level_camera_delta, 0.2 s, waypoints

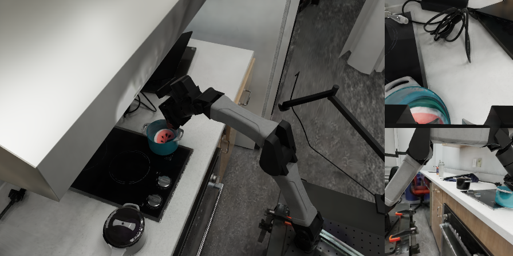R -70 810 732, -58 69 44, 61 0 79, 34. Camera 883, 0 75 66, 100 0 0

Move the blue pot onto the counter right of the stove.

R500500500500500500466
